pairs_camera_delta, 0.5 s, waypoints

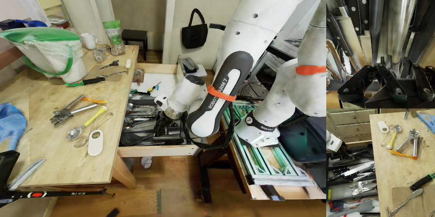R -35 121 606, -43 63 64, 17 76 -63, 43. Camera 431, 6 -65 -76

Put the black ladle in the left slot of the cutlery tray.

position x=+34 y=-87 z=-100 rotation rx=+1.5 ry=+7.8 rz=-6.4 grip=+41
